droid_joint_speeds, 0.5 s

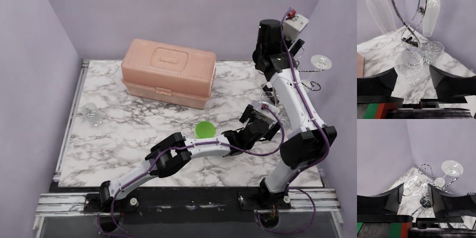R joints 11 99 106 -30 56 22, 469 -342 372, 67 -70 -22, -73 -68 -5, 68. L joints -71 143 115 16 -32 -7, 303 -315 140, 77 -62 -17, -63 -78 0, 91. Camera -164 56 955, 50 -2 -87, -2 -100 2

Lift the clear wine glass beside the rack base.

[0.00, 0.22, 0.30, -0.10, 0.00, -0.04, 0.70, 0.00, 0.00, 0.00, 0.01, 0.00, 0.01, 0.65]
